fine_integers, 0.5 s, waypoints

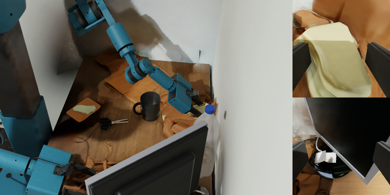R 388 -417 245, 93 1 -36, 0 -100 -2, 72. L 714 75 98, 72 3 -69, 0 -100 -4, 59. Camera 613 -959 1105, -8 73 -68, 99 11 0
38787,-41724,24514,-25789,188,-17682,7200,71395,7495,9761,-28582,170,-12166,5902

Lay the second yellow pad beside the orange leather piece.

38781,-41723,24496,-25783,186,-17692,7200,71356,7415,9759,-28578,183,-12165,3473
